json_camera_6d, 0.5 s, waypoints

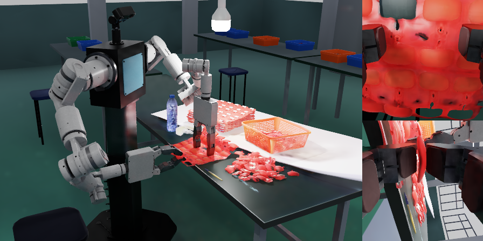R -2 169 1892, 87 -18 45, 9 -86 -51, 17. L 119 154 2030, -2 94 35, 53 31 -79, 102. Camera 865, 0 -94 -34
{"right": {"position": [-0.002, 0.169, 1.892], "rotation": [-0.477, -0.482, 0.735, 0.086, -0.858, -0.506], "gripper": 0.017}, "left": {"position": [0.119, 0.154, 2.030], "rotation": [0.851, -0.172, 0.497, 0.526, 0.309, -0.793], "gripper": 0.102}}

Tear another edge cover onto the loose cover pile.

{"right": {"position": [0.072, 0.184, 1.820], "rotation": [-0.307, -0.820, 0.482, 0.232, -0.556, -0.798], "gripper": 0.017}, "left": {"position": [0.119, 0.154, 2.030], "rotation": [0.851, -0.172, 0.497, 0.526, 0.309, -0.793], "gripper": 0.102}}
